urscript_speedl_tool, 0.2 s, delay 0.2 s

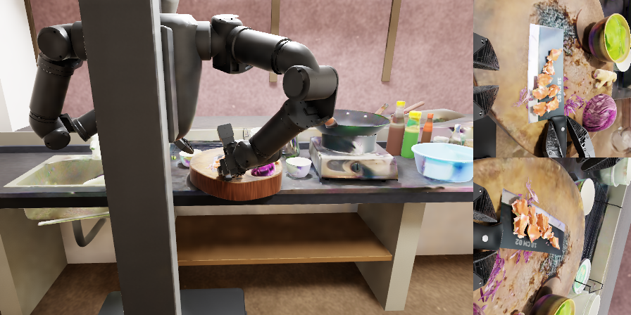R -30 427 1128, -11 46 88, 96 -20 22, 34. L -183 378 1214, 71 71 2, 2 1 -100, 17. Camera 518, 0 32 95, 100 0 0

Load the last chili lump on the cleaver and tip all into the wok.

speedl(in_tool([0.000, 0.000, 0.000, 0.00, 0.00, 0.00]), a=5) # right
rq_move(255) # right
speedl(in_tool([0.005, 0.008, 0.005, 0.00, 0.00, 0.00]), a=5) # left
rq_move(204) # left
